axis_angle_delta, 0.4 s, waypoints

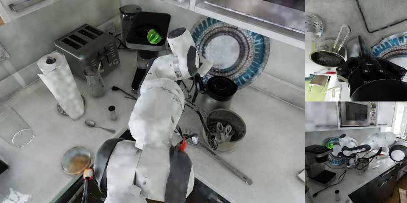R 773 -180 140, 12 -44 -89, 99 13 7, 25. Camera 119 -63 823, 62 12 -78, 18 -98 0

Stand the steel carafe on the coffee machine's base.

position: 0.1 0.4 1.0; rotation: -0.94 -0.09 0.32 1.6; gripper: 0.0
